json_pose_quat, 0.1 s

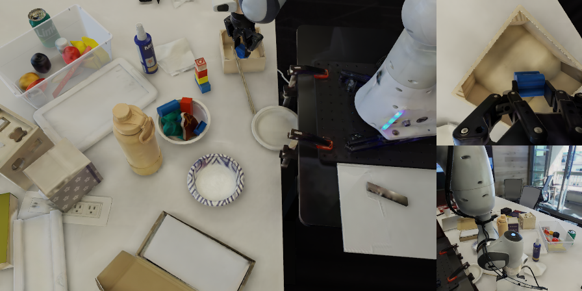R 346 -284 53, -4 5 -100, -76 64 6, 40. Camera 364 511 921, 3 -46 -89, -100 -8 0
{"arm": {"position": [0.346, -0.284, 0.053], "rotation": [0.008, 0.421, -0.906, -0.028], "gripper": 0.040}}

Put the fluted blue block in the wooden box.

{"arm": {"position": [0.346, -0.288, 0.038], "rotation": [0.017, 0.428, -0.903, -0.020], "gripper": 0.000}}
